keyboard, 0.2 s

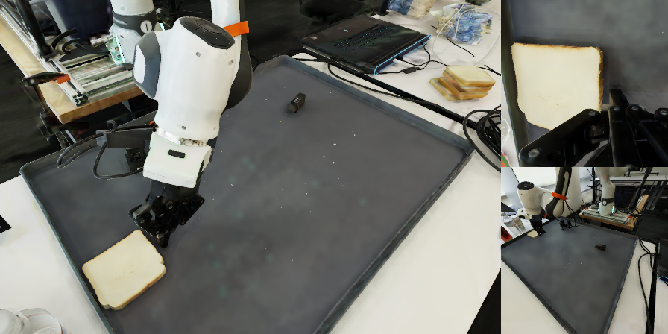R -140 459 270, -28 92 -27, 67 39 63, 1. Camera 466, 2 72 70, 100 -3 0

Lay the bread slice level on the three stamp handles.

> a2 s2 x1
